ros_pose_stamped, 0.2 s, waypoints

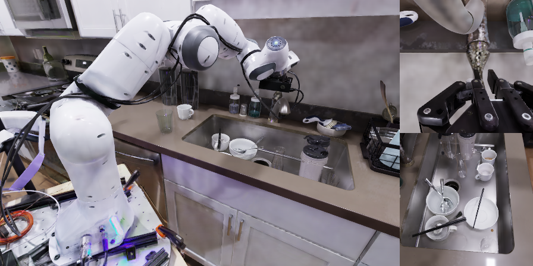R 915 89 215, 69 31 -65, -41 91 0, 19. Camera -12 -485 486, 51 71 -47, 81 -59 -1
pose: {position: {x: 0.9146, y: 0.0890, z: 0.2154}, orientation: {x: -0.189, y: 0.888, z: 0.089, w: 0.409}}
gripper: {position: 0.0186}

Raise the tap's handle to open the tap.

pose: {position: {x: 0.9144, y: 0.0856, z: 0.2222}, orientation: {x: -0.187, y: 0.887, z: 0.090, w: 0.412}}
gripper: {position: 0.0181}
